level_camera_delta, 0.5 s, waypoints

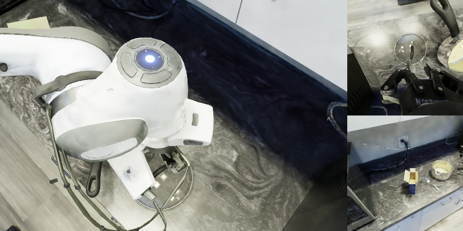R -20 581 208, 1 100 4, -61 -3 79, 50. Camera 722, 1 89 46, 100 -1 0

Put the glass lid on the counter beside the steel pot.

R491467488495500501501
